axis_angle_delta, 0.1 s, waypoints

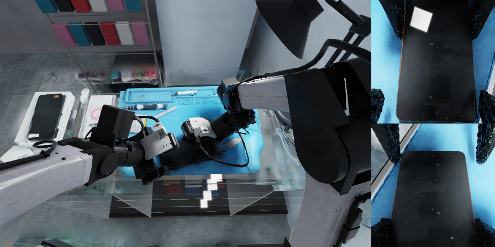R 276 -20 15, -27 74 -62, 94 34 -1, 75. L 255 54 28, 24 -59 -77, -94 -34 -3, 85. Camera 53 -8 572, 49 0 -87, -2 -100 -1

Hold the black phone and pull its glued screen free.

right position: -0.6 0.4 -2.9; rotation: -0.81 -0.28 0.52 4.6; gripper: 7.0
left position: -0.5 0.0 -0.5; rotation: 0.42 0.90 0.12 0.5; gripper: 8.6
